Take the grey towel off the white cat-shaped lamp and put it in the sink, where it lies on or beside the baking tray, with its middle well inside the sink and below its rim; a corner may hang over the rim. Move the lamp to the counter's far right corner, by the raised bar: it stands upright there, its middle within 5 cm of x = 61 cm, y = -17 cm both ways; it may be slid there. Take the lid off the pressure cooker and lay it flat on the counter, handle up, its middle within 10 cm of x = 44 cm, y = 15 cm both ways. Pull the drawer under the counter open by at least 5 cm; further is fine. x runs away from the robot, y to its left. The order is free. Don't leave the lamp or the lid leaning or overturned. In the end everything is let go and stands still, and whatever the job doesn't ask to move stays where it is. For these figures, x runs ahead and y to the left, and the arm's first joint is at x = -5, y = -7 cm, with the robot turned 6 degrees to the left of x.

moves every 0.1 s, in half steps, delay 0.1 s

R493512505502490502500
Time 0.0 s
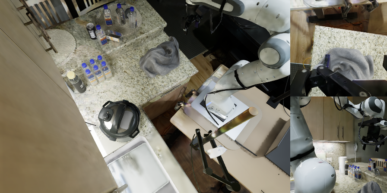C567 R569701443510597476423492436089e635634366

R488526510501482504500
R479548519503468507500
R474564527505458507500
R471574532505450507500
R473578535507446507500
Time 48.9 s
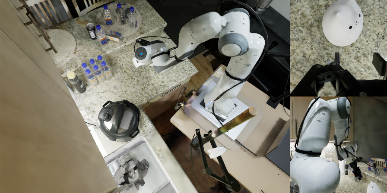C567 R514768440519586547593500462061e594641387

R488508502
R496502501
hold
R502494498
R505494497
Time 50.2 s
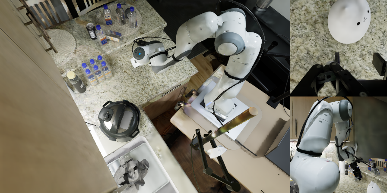C567 R510770440518587546593500464061e592642389

R506498499
R506500499
R506500499
hold
hold
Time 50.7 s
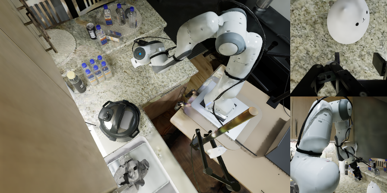C567 R511769440518587546593500464061e592642389

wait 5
R499528504
R499556508
R498584512
R496606516502502500500
R492606513
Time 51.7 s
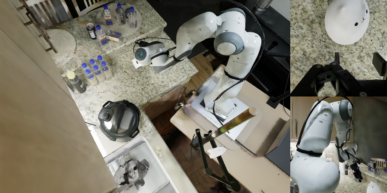C567 R512774441518587546594499465061e591643390

R490610513
R484608514502506502500
R480598515504506503500
R480594525504504503500
R481592534503504505500
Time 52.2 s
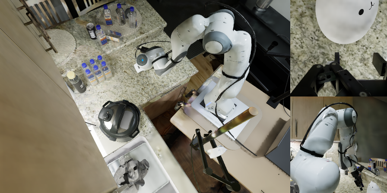C567 R515791443520587545593498464061e583649396

R488576545503504505500
R493560551503504505500
R494540554
R495526552
R496518554
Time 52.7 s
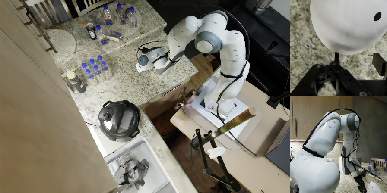C567 R517801450520587545593498463061e578655401

R502516559
R510516574
R518518587
R512520572
R515520577
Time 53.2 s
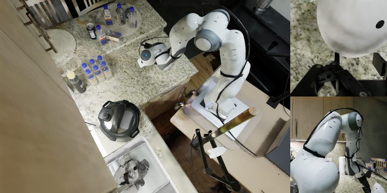C567 R520800461519587545592500462061e579655404

R515520581
R507520566
R509520576
R513520583
R509520568
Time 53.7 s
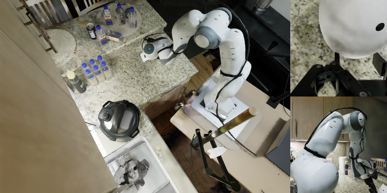C567 R525800472519587545592500461061e581656408

R511520576
R515522583
R508522570
R510522572
R507522568
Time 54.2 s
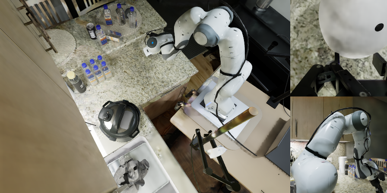C567 R530800484519587545592500461061e583657412

R507520566
R502520557
R501520551
R498522544
R496522540
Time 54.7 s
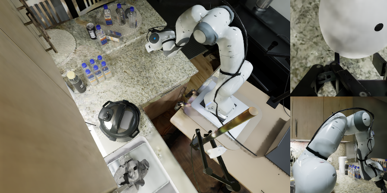C567 R534800493519587545592500461061e584659415

R497522536
R495522536
R495522534
R497522534
R496522532
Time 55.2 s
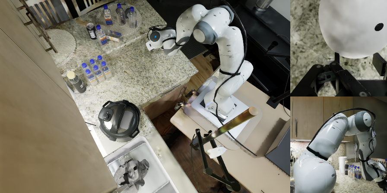C567 R535800497519587545592500462061e584660417

R494520525
R491520521
R490520517
R490520515
R490522515
R490520515
R490520515
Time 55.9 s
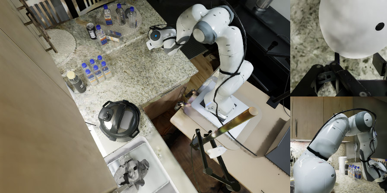C567 R535801498519587545592500462061e584661418

R492514511
R495508507
R497502504
hold
R500496498
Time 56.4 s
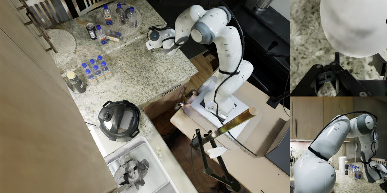C567 R534803500519587546593500462061e583663420

R500496498
R501496496
R501496496
R501496496
R501496496
R501496496
R501496496
R501496496
R501496496
R501496496
R503496496
R503496496
R505498497
R505498497
R505498497
R505500497
R505500497
R504500499
R504502499
hold
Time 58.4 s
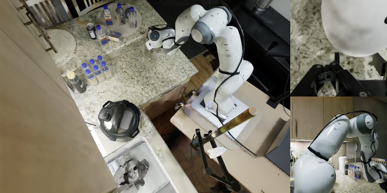C567 R534803500518587546593500463061e583663419

hold
hold
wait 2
R489486476
R480472455
R465448416
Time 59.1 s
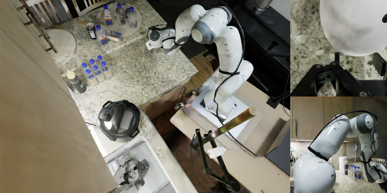C567 R534803499518587546593500462061e583662418

R457428389498500498500
R454414370494500499500
R457408363490500501500
R463408363488498500500
R466410366486496498500
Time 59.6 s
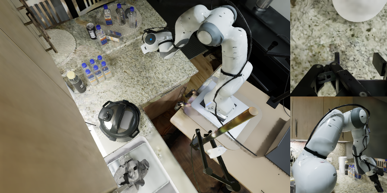C567 R523791480515588544593502463061e586653409

R468412368486496498500
R466412368484496498500
R464412368484494500500
R462412369484494500500
R460414369484492500500
